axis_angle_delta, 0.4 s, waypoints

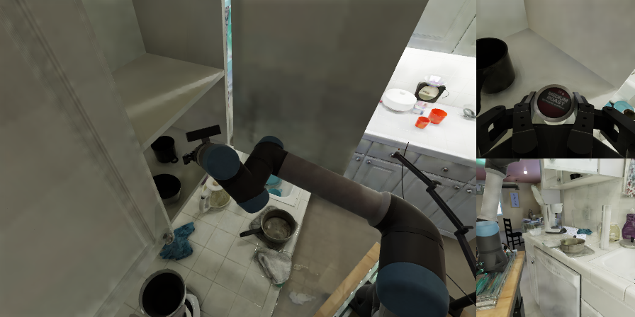R 672 309 538, 76 -22 -61, -28 -96 0, 45. Camera 156 572 1096, 54 -44 -72, -63 -77 0

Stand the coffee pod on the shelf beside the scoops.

position: -1.6 0.4 2.1; gripper: 6.6
